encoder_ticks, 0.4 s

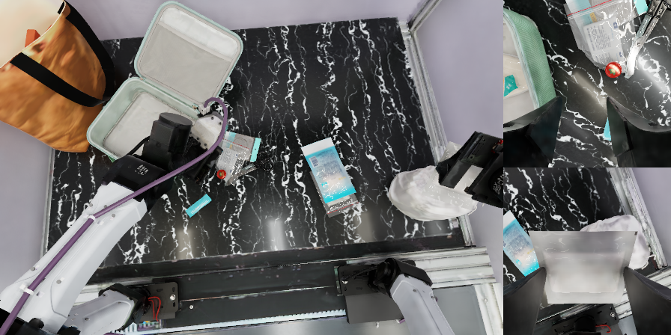R joints -26 58 73 -64 -1 -1, 215 -403 272, 61 -26 -75, -40 -92 0, 85. L joints -29 92 66 -31 6 14, 328 117 118, 42 -35 -84, -70 -71 -5, 49. Camera 146 3 768, 22 -2 -97, -9 -100 0
1756,2711,2883,1318,2033,2031,85,1713,3092,2797,1691,2120,2211,49

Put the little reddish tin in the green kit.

1756,2711,2883,1318,2033,2031,79,1674,3179,2832,1670,2138,2218,50
